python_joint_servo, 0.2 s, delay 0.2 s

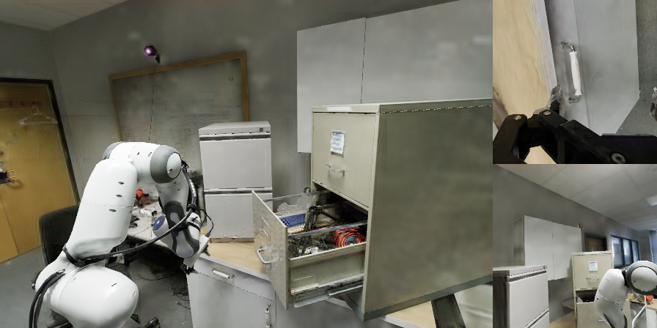R joints 9 27 9 -130 -111 162 40, 524 183 69, 53 -8 -85, -84 10 -53, 88. Camera -173 -562 784, 81 54 -23, 55 -84 -5
arm.servo_j([0.151, 0.466, 0.157, -2.273, -1.944, 2.824, 0.705])
arm.gripper.move(0.088)

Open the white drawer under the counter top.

arm.servo_j([0.134, 0.670, 0.189, -2.123, -2.310, 2.720, 0.986])
